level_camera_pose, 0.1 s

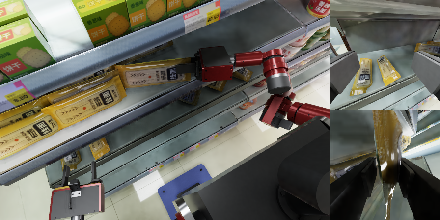R 48 508 388, -99 15 -1, -7 -45 -89, 30. L -287 691 102, -16 10 98, 99 4 16, 78. Camera 1173, 0 91 42, 100 0 0
R512627347401515499493455411030 L428673275484510598599504516078

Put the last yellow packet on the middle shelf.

R513627345401515499494454411000
